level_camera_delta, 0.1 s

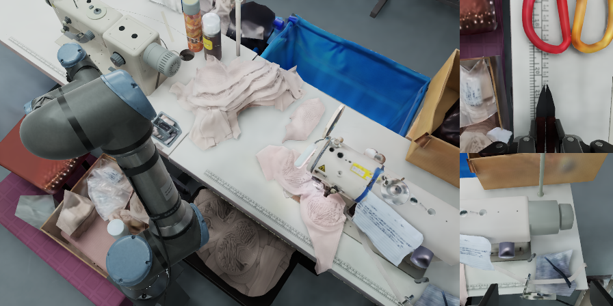R 511 776 63, 31 87 38, 79 -1 -62, 88. L -417 1177 760, 9 99 11, 58 -14 80, 20. Camera 1208, 0 90 43, 100 0 0

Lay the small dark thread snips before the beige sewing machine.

R500500500500500500501 L500503503500500500480
